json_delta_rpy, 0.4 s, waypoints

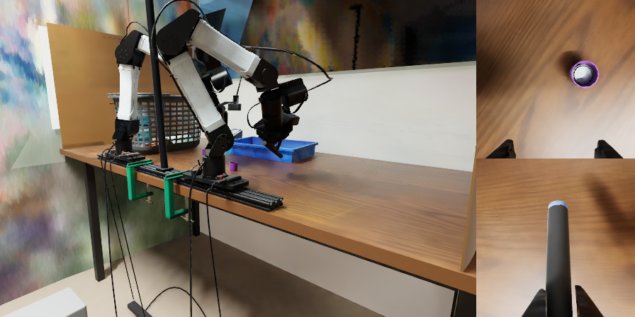R 218 -300 100, 50 25 -83, -1 -96 -29, 14. L 207 -84 137, 20 -33 -92, -86 -52 0, 40. Camera -519 -792 242, 74 64 -20, 66 -75 0

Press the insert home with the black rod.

{"right": {"position": {"x": -3.6, "y": 63.6, "z": 29.8}, "rotation": {"roll": 9.8, "pitch": 20.7, "yaw": -18.1}, "grip": 0.00}, "left": {"position": {"x": -0.5, "y": 109.7, "z": 26.6}, "rotation": {"roll": -2.5, "pitch": -3.3, "yaw": 11.5}}}
